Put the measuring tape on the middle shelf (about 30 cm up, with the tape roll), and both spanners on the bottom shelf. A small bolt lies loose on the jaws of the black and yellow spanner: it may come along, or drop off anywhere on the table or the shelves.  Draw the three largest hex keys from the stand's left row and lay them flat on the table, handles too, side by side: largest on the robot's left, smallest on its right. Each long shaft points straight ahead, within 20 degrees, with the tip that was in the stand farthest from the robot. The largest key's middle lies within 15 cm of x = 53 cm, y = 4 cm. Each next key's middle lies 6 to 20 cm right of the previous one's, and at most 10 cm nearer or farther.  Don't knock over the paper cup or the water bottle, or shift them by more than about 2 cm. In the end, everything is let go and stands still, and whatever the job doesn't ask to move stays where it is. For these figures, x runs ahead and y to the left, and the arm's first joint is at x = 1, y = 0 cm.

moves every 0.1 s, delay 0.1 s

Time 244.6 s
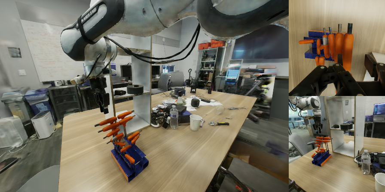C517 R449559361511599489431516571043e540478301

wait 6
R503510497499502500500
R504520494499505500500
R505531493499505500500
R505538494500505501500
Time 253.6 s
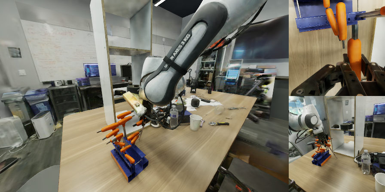C517 R496580367482595525444470577024e577450289

R519503471499500499490
R523507469497500497490
R527513468495501495490
R529519467493501494490
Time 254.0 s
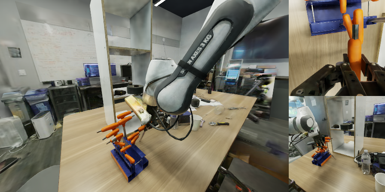C517 R500582358482596523443470577025e580449287

R531527466492501493490
R532532464492501492490
R531541464492501493490
R530547464493501494490
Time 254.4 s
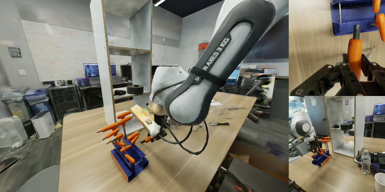C517 R509592346487598517442479578026e581449286

R526555469494501494490
R523561474495501494490
R517563483496501495490
R513564490497500495490
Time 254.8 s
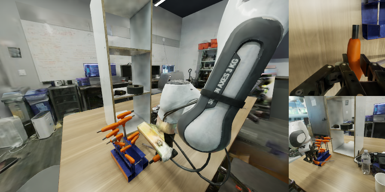C517 R518607334489599511443485580026e574451289

R508557499498499495490
R504551505498499496490
R499540510498499497490
R495531514
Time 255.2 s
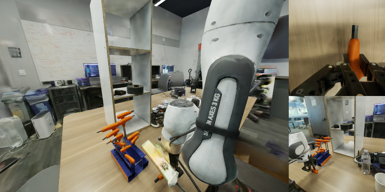C517 R522621329492599509442488581024e562458294

R492522516
R492517516
R491512517
R490508517
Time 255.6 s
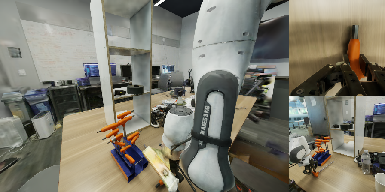C517 R523626329493599508443489581024e558461298

R490506517500498499522
R490505517500498499522
R490504517500498499522
R490504517500499499516
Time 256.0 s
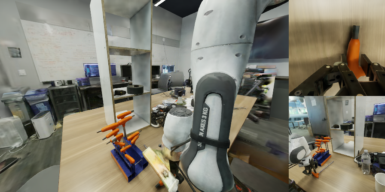C517 R523627329493599508442489581035e557462298

R491503514500499499507
R493502509
R495501505
R497500502
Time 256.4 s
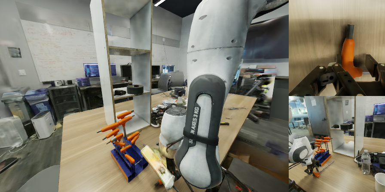C517 R520628333494599508441490580046e556463300

hold
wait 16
R502488498
R502478498
R503464496
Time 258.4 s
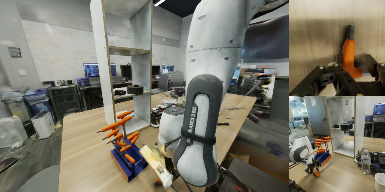C517 R520627333494600508442490581046e558462299

R503453496
R499446497500499499500
R494444497499498499500
R481439500496497498500
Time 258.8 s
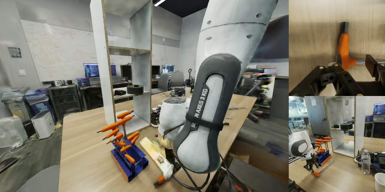C517 R520615333495600507442491581046e567455292

R472436505494496497500
R460433513492495496500
R450433518492495495500
R440438521492495494495
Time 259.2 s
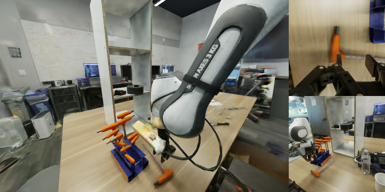C517 R512595335499600500438500579046e578449286

R435445523492495493495
R430455526493495492493
R426463529493496492500
R422474532495496492500
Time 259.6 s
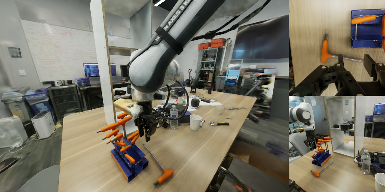C517 R495575340505600492435509576039e576450286

R420481535496497492500
R419487535497497494500
R419491535498498495500
R426495533499498496500
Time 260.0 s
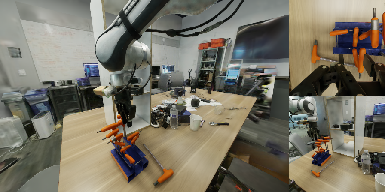C517 R475565348509599489434514573039e563457292

R432498531499499497500
R444502526500499498500
R454504523
R468507517
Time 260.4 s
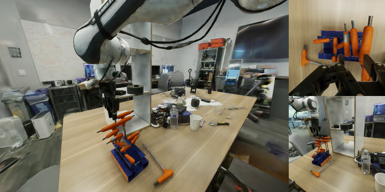C517 R459562353510599488432516572039e551465297

R479508513
R487509510
R491509508
R492508507
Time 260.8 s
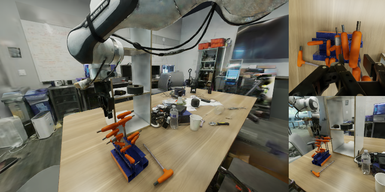C517 R456562355511599488432516572039e547470299

R494505506
R497502504
R499499501
R501497500
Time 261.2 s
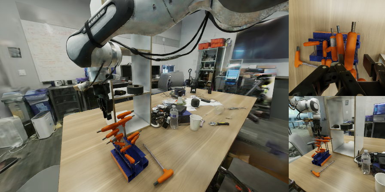C517 R454565357512599488432517572039e545473301

R501497499
R502498499
R502499498
R502500498
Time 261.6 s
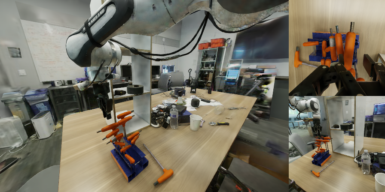C517 R454564357511599488433516572039e545473301

R502500498
R502500498
R502500498
R502500498
R502510496500503500500
R501521494500506500500
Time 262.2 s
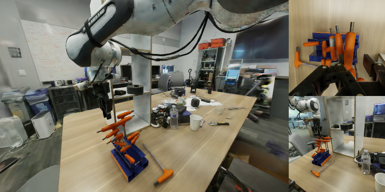C517 R454564357512599488433517573039e545473301

R501531493500507501500
R498538493501506502500
R496536495501504502500
R496532496501502502500
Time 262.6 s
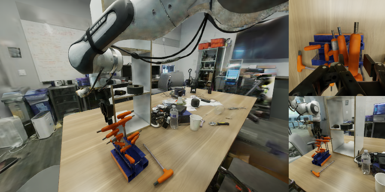C517 R456573355513598487438518577039e545473301

R494525498501501503500
R494520499501500503500
R493516500501500503500
R493514500501500503500
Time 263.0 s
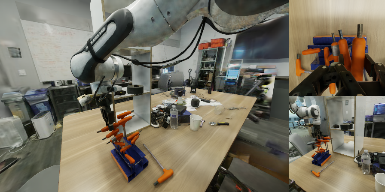C517 R457578354513598487439518577039e544474301

R492511501501500503500
R492509501501500503500
R492507502501500503500
R492506502501500503500
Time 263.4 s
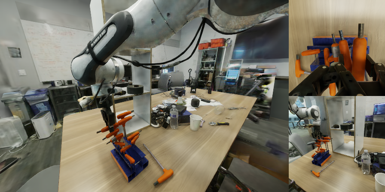C517 R457579353512598487439518577039e544474301

R492506502501500503461
R492506502501500503461
R493506501501500502463
R496505500501500501473
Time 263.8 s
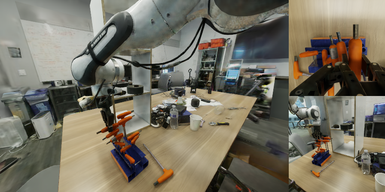C517 R456580354511599487439517577025e544474301

R497504500500500501476
R497504500500500501476
R498504500500500500476
R499504500
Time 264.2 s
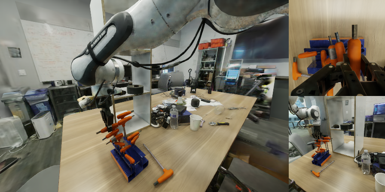C517 R455580354510599487439516577023e544474301

R499504500
R500504500
R500504500
R500504500
R500504501
R500504501
R500504501
R500504501
R501504501
R501504501
R501504501
R501504501
R501504501
R501504501
R501504501
R501504501
R502502501499500501490
R504499502498500502490
R505496502498500502490
R506493502497499503490
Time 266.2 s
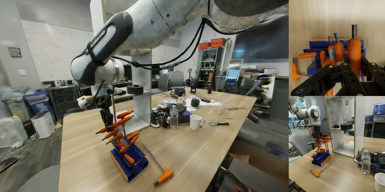C517 R454580354509599487439516578023e544474300

R506489502498499503490
R506485502498499502490
R506480501
R506475501
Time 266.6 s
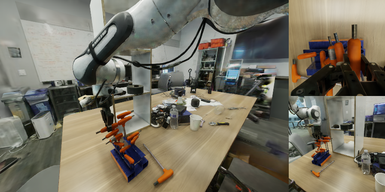C517 R455580354508599486439516578023e544473301

R506469501
R506464501
R506456501
R506448500
R506438500
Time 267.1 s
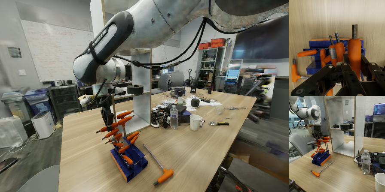C517 R454579355507599486439515578023e545473300

R507431499
R509426499
R510426499
R511423500
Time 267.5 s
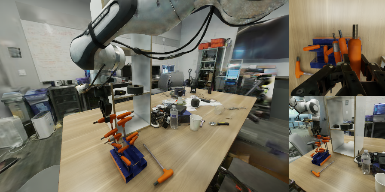C517 R453565354505599487438514578023e547470299

R513419500498499497490
R513413501499500496490
R513409503500500496490
R517409507502501496490
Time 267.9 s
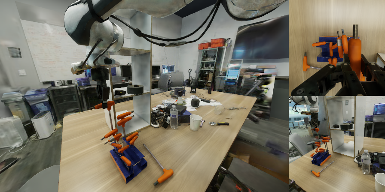C517 R453543353505599485437515576022e550467298

R522412511504501497490
R536421519507502498490
R548429525509503500490
R565441530511503502490
